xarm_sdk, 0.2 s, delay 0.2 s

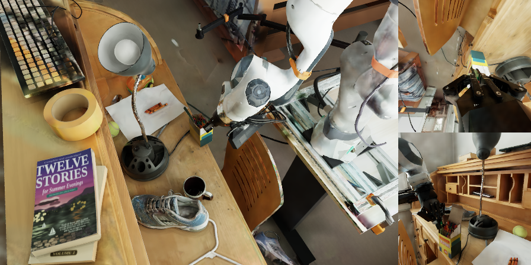R 379 -222 115, 11 -46 -88, 95 30 -4, 6. Camera 679 306 954, -24 -51 -83, -90 43 0
arm.set_servo_cartesian([378.9, -222.0, 114.7, -177.5, 28.2, 108.9])
arm.set_gripper_position(65)

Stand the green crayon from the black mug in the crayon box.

arm.set_servo_cartesian([379.1, -220.5, 115.9, -176.9, 28.2, 109.3])
arm.set_gripper_position(215)
